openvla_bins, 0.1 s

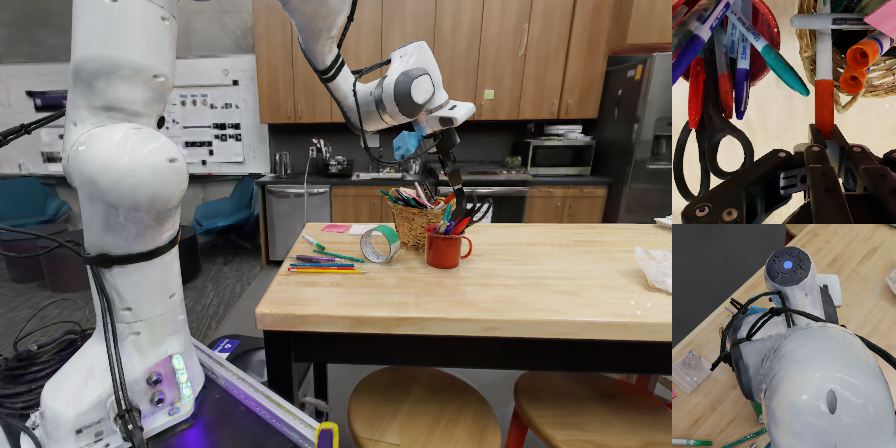R 292 -79 828, 43 82 37, 13 -47 88, 10. Camera 317, -2 -96 -27

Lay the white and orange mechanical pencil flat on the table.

137 118 122 128 128 128 0
